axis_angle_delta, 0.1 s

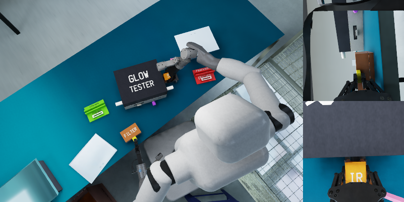R 476 -79 49, 3 42 -91, 99 -13 -2, 46. L 198 267 43, 98 -19 0, 0 0 -100, 10. Camera 64 237 1263, 24 -12 -96, -43 -90 1

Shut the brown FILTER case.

right position: 0.0 0.3 0.1; rotation: 0.55 -0.77 0.33 0.1; gripper: 3.3
left position: 0.0 0.0 0.0; gripper: 0.4
